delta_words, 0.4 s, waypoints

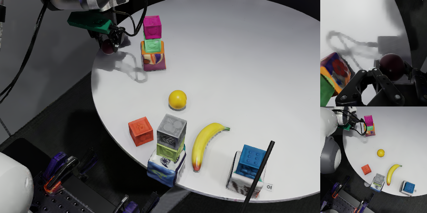R -180 689 848, 2 100 2, -93 1 37, 51. Camera 754, 0 77 64, 100 0 0

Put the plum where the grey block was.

R left 6 up 17 near 12 tipnear 2 tipleft 1 close 41
